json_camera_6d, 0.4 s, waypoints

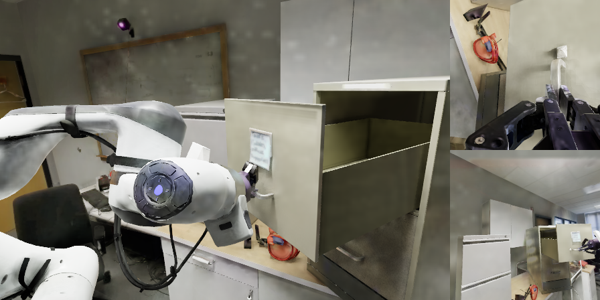R 62 99 592, 40 16 90, 40 -92 -1, 12. Camera 789, -5 -96 -26
{"arm": {"position": [0.062, 0.099, 0.592], "rotation": [-0.825, -0.367, 0.429, 0.401, -0.916, -0.012], "gripper": 0.012}}

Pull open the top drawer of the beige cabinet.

{"arm": {"position": [0.039, 0.106, 0.581], "rotation": [-0.828, -0.359, 0.430, 0.397, -0.918, -0.002], "gripper": 0.048}}
